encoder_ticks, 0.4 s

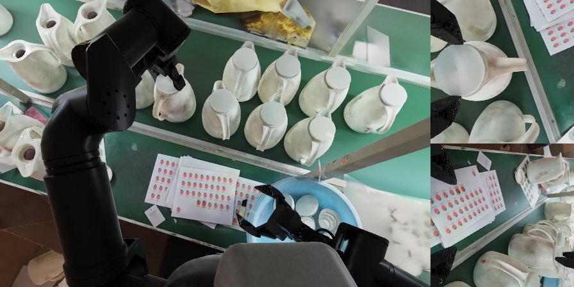R joints 158 -114 -117 -149 -46 33 -7, 239 19 191, 29 77 -57, 94 -35 0, 92. L joints 61 156 27 -56 -67 -61 25, 539 352 231, 2 0 -100, 38 92 0, 77. Camera 175 95 1035, 24 7 -97, 26 -97 0
3845,748,716,358,1529,2429,1970,92,2742,3821,2353,1408,1288,1352,2337,77

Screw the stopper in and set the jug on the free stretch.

3845,748,716,358,1529,2429,1970,92,2771,3847,2356,1453,1242,1346,2395,58
